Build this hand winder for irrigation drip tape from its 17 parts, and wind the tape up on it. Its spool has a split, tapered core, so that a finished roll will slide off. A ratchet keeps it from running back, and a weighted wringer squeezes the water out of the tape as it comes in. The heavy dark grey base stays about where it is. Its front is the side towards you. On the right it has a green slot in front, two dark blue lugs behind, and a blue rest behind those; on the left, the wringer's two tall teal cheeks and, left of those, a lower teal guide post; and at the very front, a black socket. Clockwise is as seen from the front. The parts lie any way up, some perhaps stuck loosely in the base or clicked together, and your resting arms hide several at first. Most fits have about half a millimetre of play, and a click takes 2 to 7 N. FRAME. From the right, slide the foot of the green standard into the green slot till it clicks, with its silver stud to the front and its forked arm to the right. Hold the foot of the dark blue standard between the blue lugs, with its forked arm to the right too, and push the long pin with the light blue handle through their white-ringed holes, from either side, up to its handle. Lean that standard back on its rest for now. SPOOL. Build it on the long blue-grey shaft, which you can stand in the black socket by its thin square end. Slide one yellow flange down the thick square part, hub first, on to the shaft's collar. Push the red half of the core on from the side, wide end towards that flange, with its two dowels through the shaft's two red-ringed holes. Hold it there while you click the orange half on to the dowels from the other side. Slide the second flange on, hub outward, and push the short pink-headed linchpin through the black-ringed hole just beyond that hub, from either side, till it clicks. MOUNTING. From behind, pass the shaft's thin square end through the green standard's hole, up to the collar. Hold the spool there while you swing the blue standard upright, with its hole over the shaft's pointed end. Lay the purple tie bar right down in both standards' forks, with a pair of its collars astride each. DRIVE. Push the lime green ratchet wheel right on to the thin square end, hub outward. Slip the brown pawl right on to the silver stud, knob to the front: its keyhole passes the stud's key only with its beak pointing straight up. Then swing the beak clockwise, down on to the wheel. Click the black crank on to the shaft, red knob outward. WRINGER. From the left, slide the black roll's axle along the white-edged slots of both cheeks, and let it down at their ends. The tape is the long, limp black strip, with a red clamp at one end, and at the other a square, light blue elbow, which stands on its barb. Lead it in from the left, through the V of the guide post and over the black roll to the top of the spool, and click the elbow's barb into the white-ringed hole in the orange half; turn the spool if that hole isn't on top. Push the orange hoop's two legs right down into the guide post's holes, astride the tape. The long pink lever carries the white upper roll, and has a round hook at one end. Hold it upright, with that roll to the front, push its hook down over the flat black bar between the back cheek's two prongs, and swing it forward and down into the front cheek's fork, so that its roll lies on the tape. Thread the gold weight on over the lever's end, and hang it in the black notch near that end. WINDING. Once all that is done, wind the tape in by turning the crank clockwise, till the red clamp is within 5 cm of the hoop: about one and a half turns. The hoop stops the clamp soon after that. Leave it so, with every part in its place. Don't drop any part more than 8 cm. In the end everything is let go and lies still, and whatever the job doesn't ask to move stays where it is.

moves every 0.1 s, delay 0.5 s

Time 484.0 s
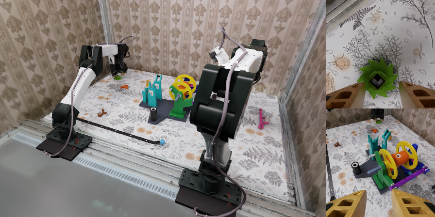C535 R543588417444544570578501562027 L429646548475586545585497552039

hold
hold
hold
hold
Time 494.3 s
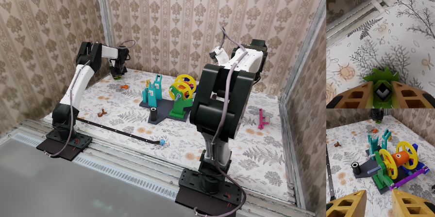C535 R543588417444544570578501562027 L426648549467577555585498553019

hold
L501502499
L501501499
L500487496498501500490
L500473494497502501490
L501452492498504501490
L503431492499506502490
L509411489501510503490
L509413494505509502490
L510420500508508500490
L514414497509511500490
L512428498507509500490
L516416490507514502490
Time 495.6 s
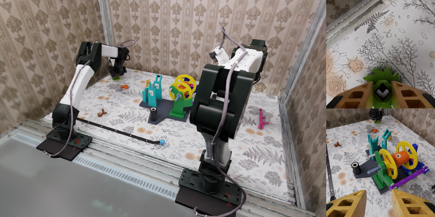C535 R543588417444544570578501562027 L425647545465580549585505552019

L516422494508512501490
L514430496509510500490
L515422491508512501490
L518415482506517504490
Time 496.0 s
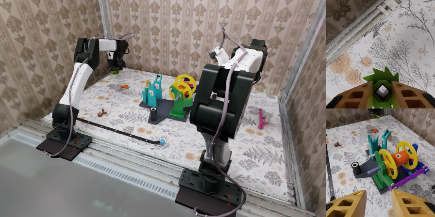C535 R543588417444544570578501562027 L425635543466580549588509547019

L516420484507515503490
L514426491509512501490
L515420487509514502490
L518418479508519505490
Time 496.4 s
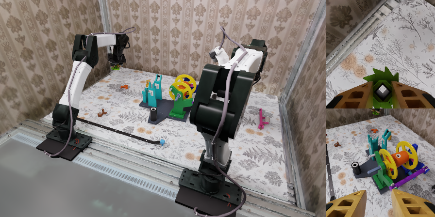C535 R543588417444544570578501562027 L428626540468579552591511540019

L516425481508517504490
L513431487509513501490
L513431482508514502490
L516434476506518506490
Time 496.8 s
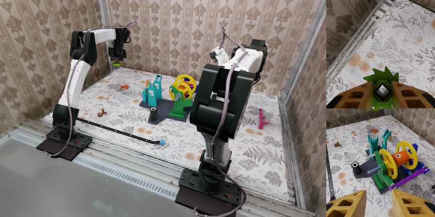C535 R543588417444544570578501562027 L431616536470579554594516529019

L522424469507523508490
L520425474510519504490
L518425473511520504490
L516432472511521506490
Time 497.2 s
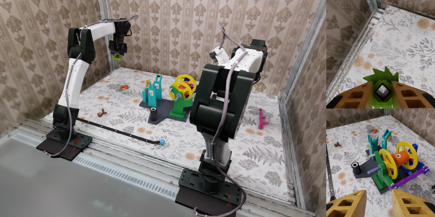C535 R543588417444544570578501562027 L435605532473577558596521517019

L519442468509523509490
L525443465509526510490
L526444465510526510490
L523445466511526510490
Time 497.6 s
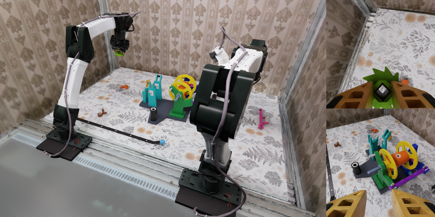C535 R543588417444544570578501562027 L441596525478575562596528500019

L521448466512525509490
L521450467513525509490
L522453468514524508490
L523454469515524508490
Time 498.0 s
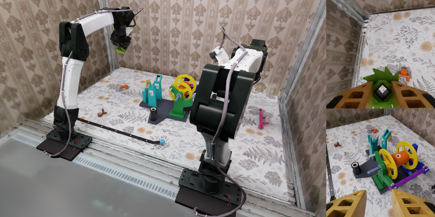C535 R543588417444544570578501562027 L446588516485574565590537479019

L523456469515524507490
L523456469515524507490
L523457469515524506490
L523458469515524506490
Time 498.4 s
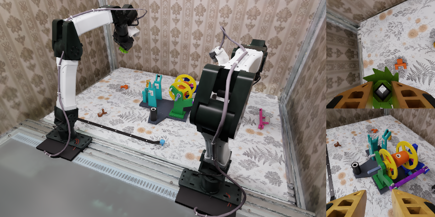C535 R543588417444544570578501562027 L453585504492573568577548457019

L523460469515524506490
L523460469515524506490
L523461468516523505490
L523462468516523505490
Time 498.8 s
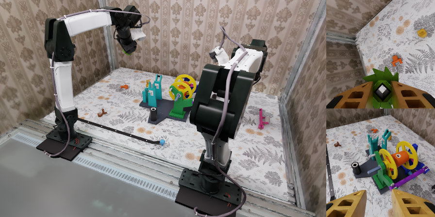C535 R543588417444544570578501562027 L460583494499571570557558442019

L522462468516523504490
L522461469516523504490
L522462469516522503490
L523462468516522503490
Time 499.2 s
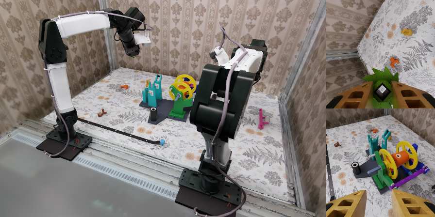C535 R543588417444544570578501562027 L467582483508569572532567433019

L523465467516522503490
L523466468516522503490
L523469468516522502490
L524469468516522501490
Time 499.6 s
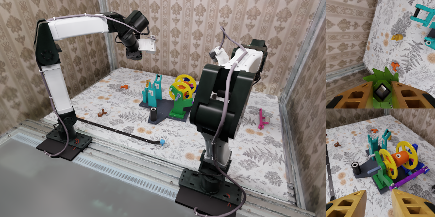C535 R543588417444544570578501562027 L474582472517566573506573432019

L525473468515522501490
L527475468515521501490
L519472479512515497490
L519474479513515496490
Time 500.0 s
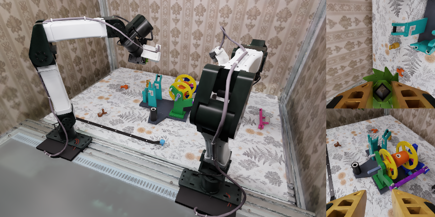C535 R543588417444544570578501562027 L482583462526564573480577439019

L521478477513516497490
L518477480511514495490
L521478477511515495490
L523480477512515494490
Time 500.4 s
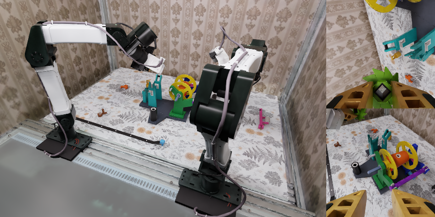C535 R543588417444544570578501562027 L490586451534562571458578453019

L521480478511513494490
L523484476511514494490
L525487477512514494490
L524491478511513494490
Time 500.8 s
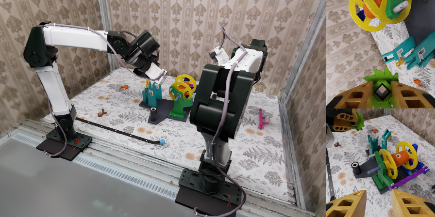C535 R543588417444544570578501562027 L495590444540560569445576466019

L525496477510514495490
L528499477510514495490
L528502476510514495490
L528506475510514495490
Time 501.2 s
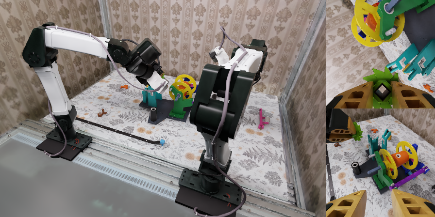C535 R543588417444544570578501562027 L499594437547557568438576480019

L527507475509514495490
L527506477508513495490
L524498481507511493490
L523497485506510493490
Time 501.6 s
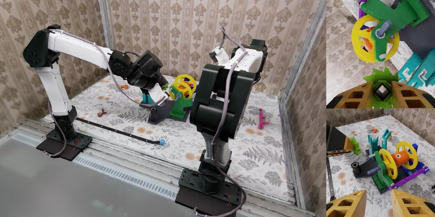C535 R543588417444544570578501562027 L504602430553555565431573495019

L522495488505509493490
L522496490505509493490
L521494490504508493490
L520489494503507493490
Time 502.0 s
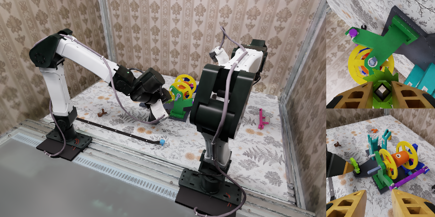C535 R543588417444544570578501562027 L508614423557554561426567510019

L521484497501506492490
L520482500501505492490
L519483502500505492490
L518483500499505492490
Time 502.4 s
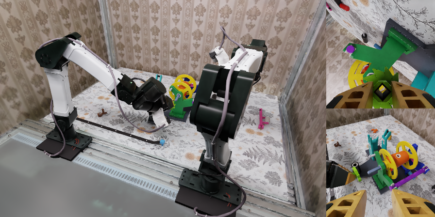C535 R543588417444544570578501562027 L510620421559553560425564518019

L516482503499504492490
L515482505499503493490
L514483504499503493490
L514483502499503493490
